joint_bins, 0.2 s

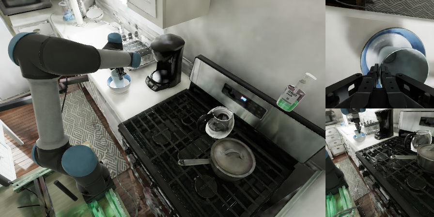R joints -144 -66 98 -125 -84 -149, 413 490 125, -1 12 -99, -8 99 12, 4. Camera 68 -461 886, 39 54 -74, 81 -59 0

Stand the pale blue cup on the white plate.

128 128 128 128 128 128 90
